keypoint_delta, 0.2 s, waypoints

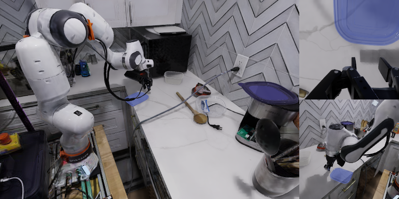R -23 535 902, 22 97 10, -70 8 71, 42. Camera 582, 0 57 82, 100 1 0

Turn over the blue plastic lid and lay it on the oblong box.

R462489508538478491543498478
